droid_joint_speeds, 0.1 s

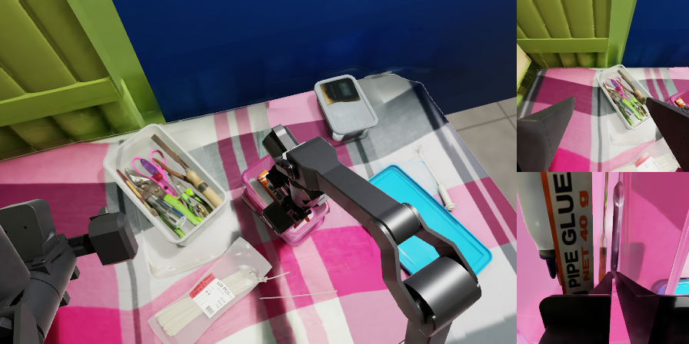R joints 14 116 83 -59 8 -7, 357 -166 37, 0 -15 -99, 36 -92 14, 4. L joints -1 70 75 -45 1 0, 352 218 302, 78 -3 -62, -4 -100 1, 86. Camera 149 7 771, 40 -12 -91, -28 -96 0

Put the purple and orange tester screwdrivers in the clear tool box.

[0.01, 0.00, 0.00, -0.01, 0.00, 0.02, 0.95, 0.00, 0.00, 0.00, 0.00, 0.00, 0.00, 0.00]
